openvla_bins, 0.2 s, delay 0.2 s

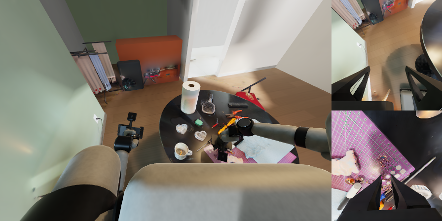R 307 233 673, 0 71 71, -95 -22 22, 22. L -203 111 680, -13 -9 99, 98 15 14, 89. Base. Camera 668, -1 -70 -72

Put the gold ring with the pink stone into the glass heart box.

110 105 129 127 142 135 35 128 128 128 128 128 128 253 128 128 128
